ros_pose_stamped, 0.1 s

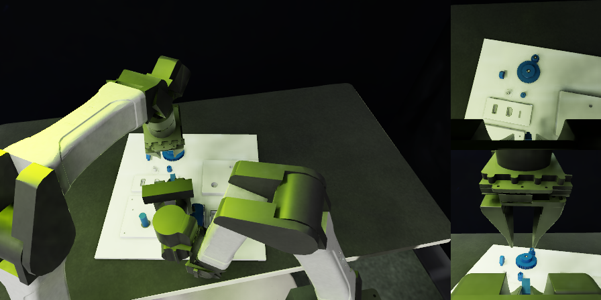R 326 37 82, 100 -2 0, -2 -100 0, 9. L 367 41 141, 48 0 -88, -3 -100 -2, 29. Camera -115 1 703, 64 -13 -76, -19 -98 0
right_pose: {position: {x: 0.3262, y: 0.0373, z: 0.0821}, orientation: {x: 0.708, y: -0.005, z: 0.706, w: 0.008}}
right_gripper: {position: 0.0094}
left_pose: {position: {x: 0.3669, y: 0.0407, z: 0.1410}, orientation: {x: -0.969, y: 0.016, z: -0.247, w: 0.006}}
left_gripper: {position: 0.0293}

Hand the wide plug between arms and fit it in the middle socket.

right_gripper: {position: 0.0000}
left_pose: {position: {x: 0.3601, y: 0.0350, z: 0.1327}, orientation: {x: -0.971, y: 0.016, z: -0.239, w: 0.002}}
left_gripper: {position: 0.0302}
